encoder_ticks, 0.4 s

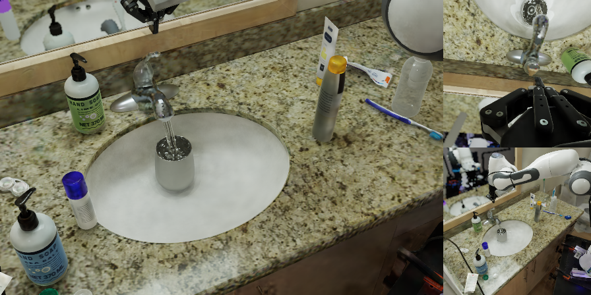R joints -2 28 0 -82 -4 125 14, 764 -43 219, 25 -7 -97, 26 96 0, 0. Camera 82 532 771, 47 -53 -71, -75 -66 0
2026,2371,2044,1116,1999,3475,2204,0

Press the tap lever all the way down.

2023,2432,2043,1180,2001,3473,2200,0
